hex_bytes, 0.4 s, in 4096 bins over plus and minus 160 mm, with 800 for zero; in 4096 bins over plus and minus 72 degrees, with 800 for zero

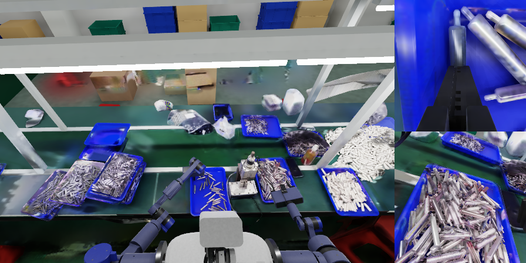R 476 1116 552, 1 36 93, 95 -28 10, 82. L -65 1275 705, -1 99 17, 100 0 8, 0. Camera 1310, -2 74 67, 100 3 0

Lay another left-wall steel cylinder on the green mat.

80080080080080080000F80985B7FE800800800FFF
